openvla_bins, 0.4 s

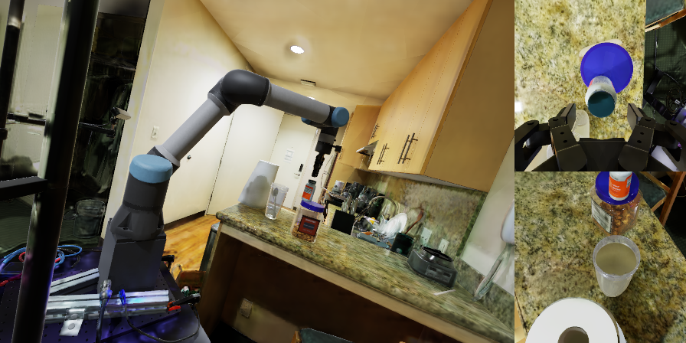R 281 13 1039, -28 95 11, -36 1 -93, 61. Camera 368, 28 -95 -12

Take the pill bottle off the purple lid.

124 139 130 128 128 128 183
